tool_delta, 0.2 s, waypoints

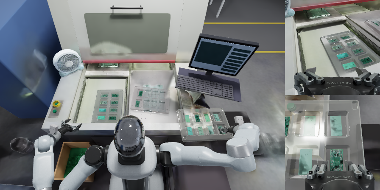R 635 1127 435, -2 93 38, 100 0 5, 42. L -509 1091 487, 27 59 76, 93 3 -35, 101. Camera 1239, 1 83 56, 100 -1 0

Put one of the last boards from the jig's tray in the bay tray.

R501499500499500501504
